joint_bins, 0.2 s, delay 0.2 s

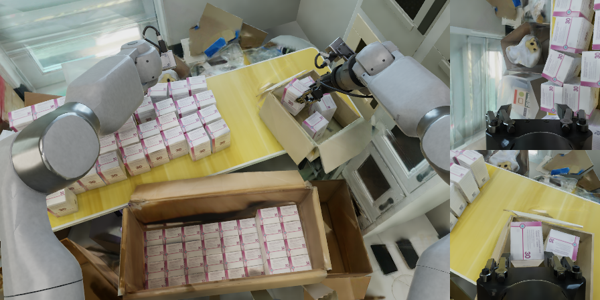R joints -137 -63 60 46 100 -20 -42, 735 -253 141, 35 35 -87, 70 -71 0, 49. L joints 135 82 -58 -48 -75 34 22, 802 244 169, 54 26 -80, -76 -27 -59, 72. Camera 119 8 997, 46 -2 -89, -5 -100 0

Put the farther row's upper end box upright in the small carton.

119 126 129 123 129 132 130 111 128 128 128 128 128 128 128 210
